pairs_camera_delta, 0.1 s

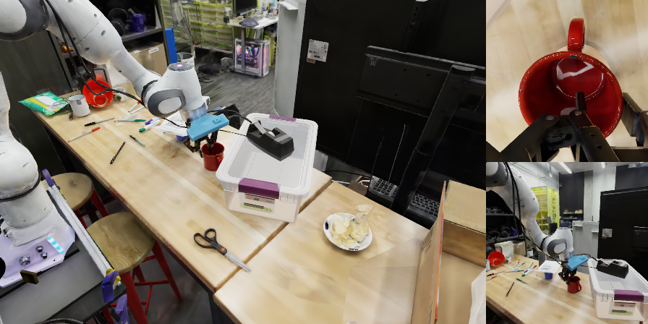R -141 -36 1063, 14 72 68, -85 44 -30, 36. Camera 699, 0 -79 -62

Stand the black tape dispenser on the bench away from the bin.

position x=-2 y=-56 z=-52 rotation rx=-1.4 ry=-1.6 rz=+0.5 grip=+10
